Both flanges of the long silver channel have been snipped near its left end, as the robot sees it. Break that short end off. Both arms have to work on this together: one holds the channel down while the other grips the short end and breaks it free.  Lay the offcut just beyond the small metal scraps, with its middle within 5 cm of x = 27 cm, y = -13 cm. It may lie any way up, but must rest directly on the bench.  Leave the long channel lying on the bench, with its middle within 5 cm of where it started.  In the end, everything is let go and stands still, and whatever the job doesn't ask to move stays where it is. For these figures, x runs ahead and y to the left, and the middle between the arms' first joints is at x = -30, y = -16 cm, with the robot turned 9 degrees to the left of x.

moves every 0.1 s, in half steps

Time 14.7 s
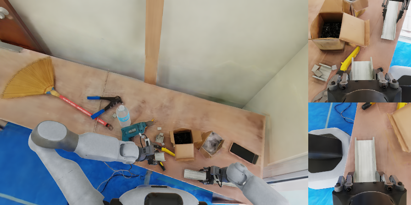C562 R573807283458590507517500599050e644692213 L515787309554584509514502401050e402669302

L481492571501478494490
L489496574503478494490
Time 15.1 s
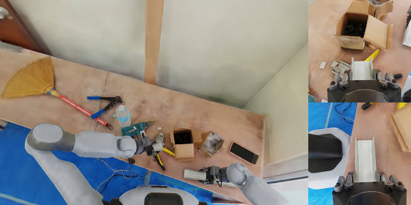C562 R573807283458590507517500599050e644692213 L513786324555581520530503405050e399671301

L503500572503478496490
L507502574501478494490e495538505
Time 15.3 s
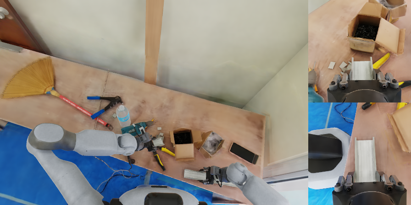C562 R573807283458590507517500599050e644692213 L514786331555580525537503407050e399673301

L507502570501478494490e495540505
L507504574503476494490
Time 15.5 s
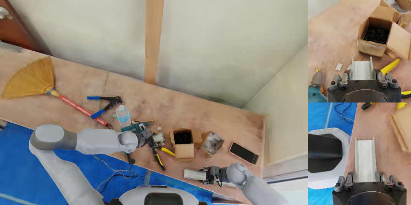C562 R573807283458590507517500599050e644692213 L514786339554578530545503411050e399677302

L513504573503478492490
L513506569501480494490
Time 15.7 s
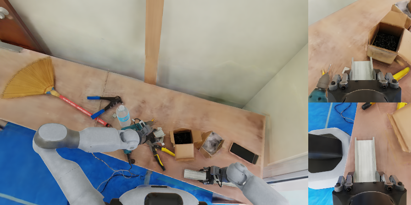C562 R573807283458590507517500599050e644692213 L516787346554577534552502414050e401679304

L511508571501478496490
L515508573503478494490e516540518
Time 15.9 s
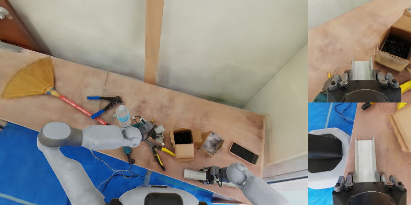C562 R573807283458590507517500599050e644692213 L517787353553575539558502419050e403682306

L516508566503480494490e514544516
L516516564501484496490
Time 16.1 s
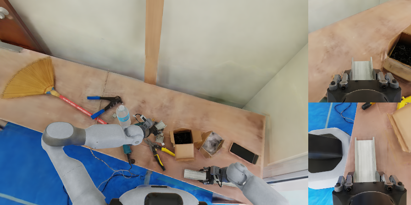C562 R573807283458590507517500599050e644692213 L519788359552574543564501423050e405686308

L520520566499490496490
L516524566500490498490
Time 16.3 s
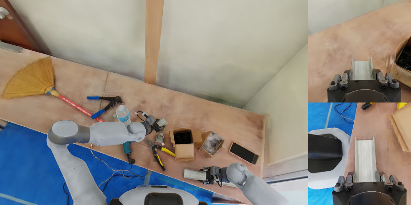C562 R573807283458590507517500599050e644692213 L521790366551573545566500425050e409688310

L518536560502494500490
L522546550e535544520
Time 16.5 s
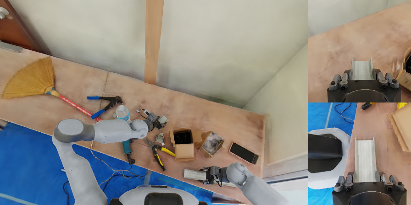C562 R573807283458590507517500599050e644692213 L524794371551573546567500426050e412691312

L518548544e530546514
L509530527
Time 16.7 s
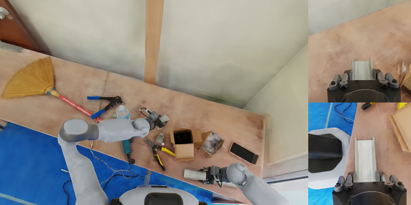C562 R573807283458590507517500599050e644692213 L525798375550573546567500426050e415695314

L506528517
L509532511
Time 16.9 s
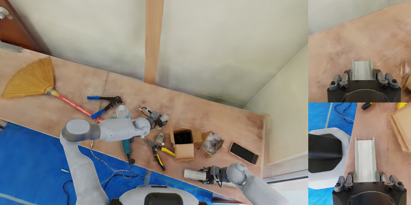C562 R573807283458590507517500599050e644692213 L526800376551573546567500426050e417697314

L509534507
L505528507
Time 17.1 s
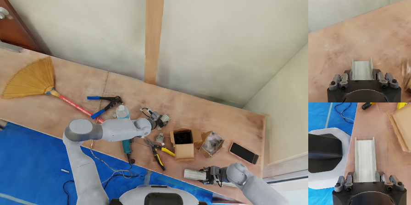C562 R573807283458590507517500599050e644692213 L527803377551573546567500426050e419699315

L503524508
L503520506
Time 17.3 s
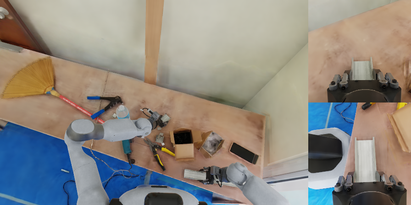C562 R573807283458590507517500599050e644692213 L528805378550573546567500426050e420700315

L502518502
L502516502
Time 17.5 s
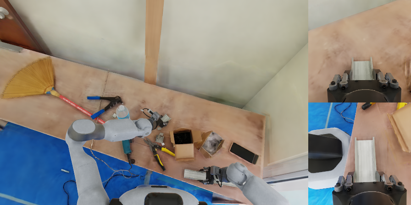C562 R573807283458590507517500599050e644692213 L528807378550573546567500426050e421701316

L502518504
L502518504
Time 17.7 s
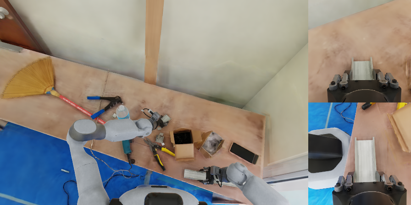C562 R573807283458590507517500599050e644692213 L529808378550573546567500426050e421702316

L500512502
L500506500e498512496
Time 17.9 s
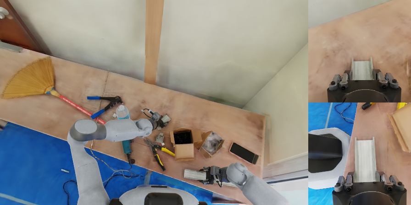C562 R573807283458590507517500599050e644692213 L529809378550573546567501426050e422703316

Le496510497
hold
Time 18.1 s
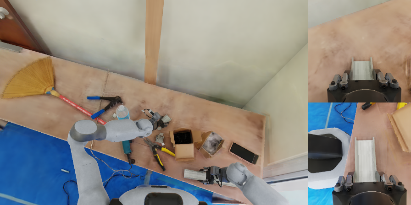C562 R573807283458590507517500599050e644692213 L530809378551573546567500426050e421703316

L494502503
L494502503
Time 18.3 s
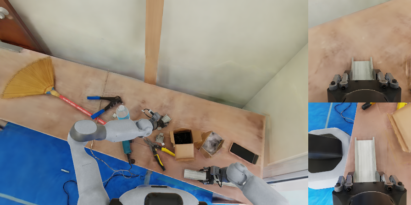C562 R573807283458590507517500599050e644692213 L529809378551573546567500426050e421703316

L496502502
hold
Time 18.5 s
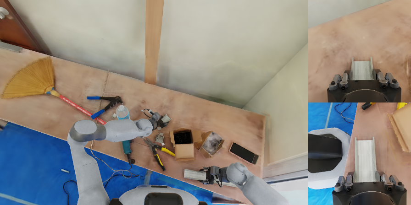C562 R573807283458590507517500599050e644692213 L529809378550573546567500426050e421704316

hold
R500500500500500500521 L500500500500500500519
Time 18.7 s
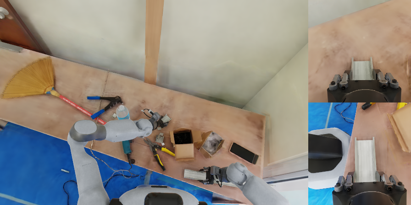C562 R573807283458590507517500599051e644692213 L529809378550573546567500426050e421704316

R500500500500500500521 L500500500500500500519
R500500500500500500518 L500500500500500500516
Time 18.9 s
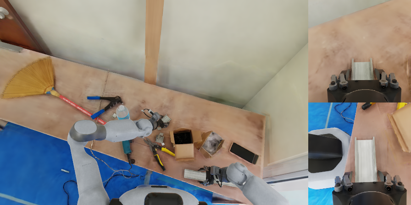C562 R573807283458590507517500599067e644692213 L529809378550573546567500426065e421704316

R500500500500500500506 L500500500500500500505
hold
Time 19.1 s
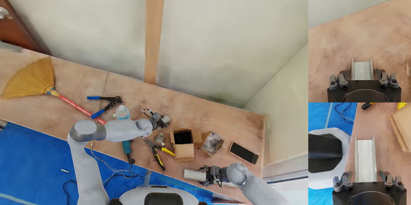C562 R573807283458590507517500599070e644692213 L529809378550573546567500426067e421704316

hold
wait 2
R504492499 L493490495
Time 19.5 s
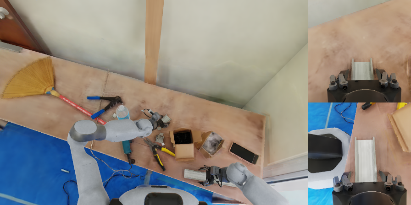C562 R573807283458590507517500599070e644692213 L529809378550573546567500426067e421703316

R508482497 L489480489
R512476498 L490474487
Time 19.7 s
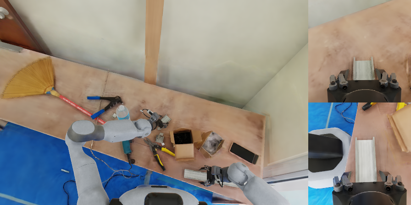C562 R574805282458590506516501599070e644692210 L527807377550573546568501426067e419702315

R508482499 L497478488
R508482501 L495478489
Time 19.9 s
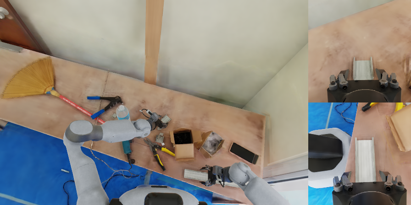C562 R575803282458590507516500599070e643692208 L526805376550573546567501426067e417701314

R510480499 L492476487
R512478500 L490472487
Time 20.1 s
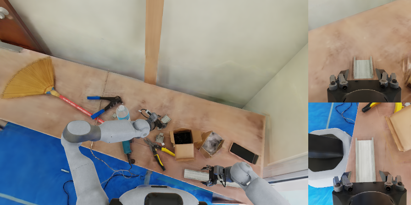C562 R576801282458590507516501599070e642692206 L525803375550573546568501426067e415700314

R510478499 L490472485
R510476499 L490472485
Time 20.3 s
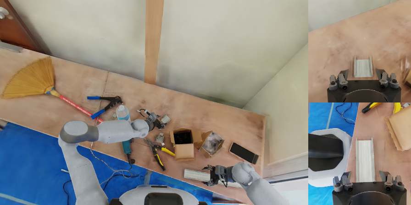C562 R577799282458590507516501599070e642692204 L523801374550573546568501426067e413698313

R510480499 L494476487e478496489
R510480499 L494476487e478498489
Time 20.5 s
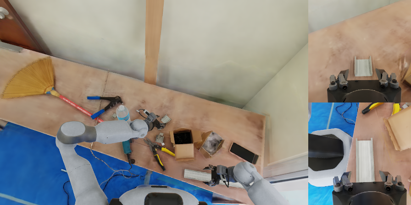C562 R578797282457590507516501599070e641692202 L522798373550573546568501426067e411698311

R510478499 L492476485
R510476501 L492476483
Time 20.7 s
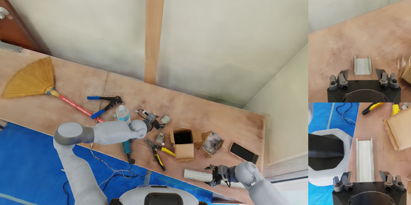C562 R579794282458590507516501599070e640693200 L521797372550573546568501426067e409697310

R512478498 L492472487
R510482499 L495476489
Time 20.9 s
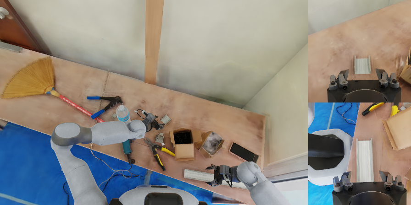C562 R580792282458590507516500599070e639693198 L520794371550573546567501426067e407696309

R504490499 L497486494
L501494496
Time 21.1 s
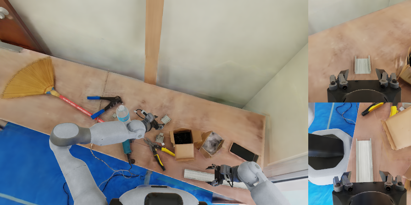C562 R580792282458590507516500599070e639693197 L519793370550573546567501426067e407695309

L504496498
L504496498
L504496498
L504496498
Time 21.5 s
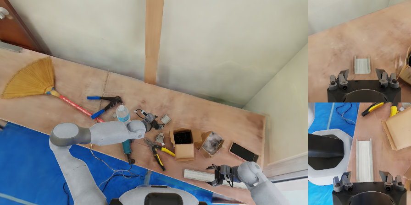C562 R580792282458590507516500599070e639693197 L519793370550573546567501426067e407695309

hold
hold
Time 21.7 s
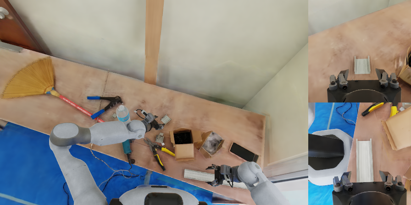C562 R580791282458590507517500599070e639693197 L519793370550573546567501426067e407695309

hold
hold
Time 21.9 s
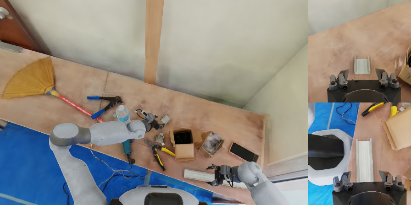C562 R580791282458590507517500599070e639693197 L520793370550573546567500426067e407695309

hold
hold
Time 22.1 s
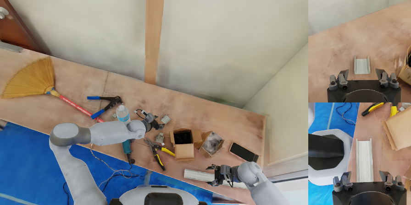C562 R580791282458590507517500599070e639693197 L520793370550573546567500426067e407695309

hold
hold
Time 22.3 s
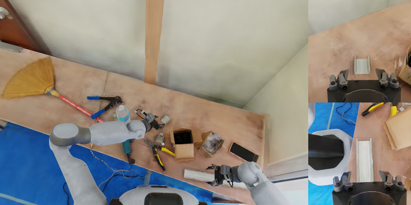C562 R580791282458590507517500599070e639693197 L520793370550573546567500426067e407695309

hold
hold
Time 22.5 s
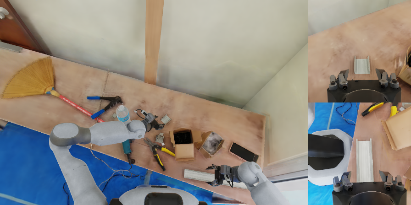C562 R580791282458590507517500599070e639693197 L520793370550573546567500426067e407695309

hold
hold
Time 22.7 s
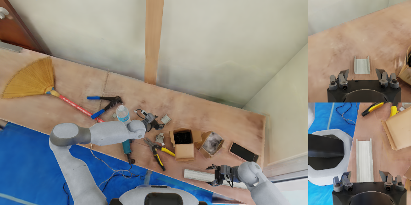C562 R580791282458590507517500599070e639693197 L520793370550573546567500426067e407695309

done
